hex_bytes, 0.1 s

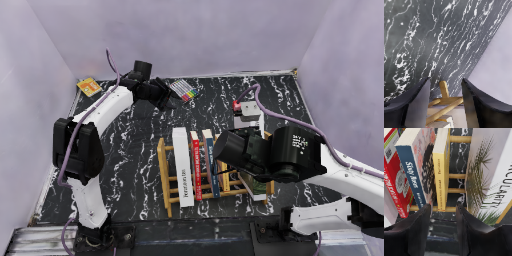R 112 540 278, -11 69 72, 99 1 14, 30. L -74 663 568, 51 72 47, 53 -70 48, 39. Camera 830, -1 83 56, 100 2 0

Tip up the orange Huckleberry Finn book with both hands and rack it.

800800800800800800AEA80080080080080080093A
